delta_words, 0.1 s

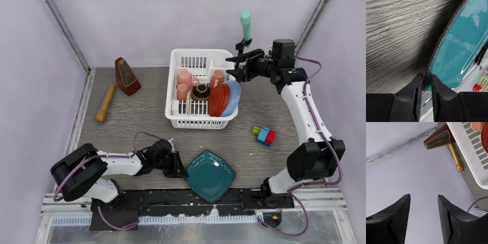R 159 605 588, -63 42 66, 11 88 -46, 39. L -14 935 283, 69 72 11, 72 -69 3, 13. Camera 958, -2 87 50, 100 2 0

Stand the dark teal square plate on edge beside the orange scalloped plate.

R right 0 open 1 L left 1 down 1 near 1 tipleft 1 close 13
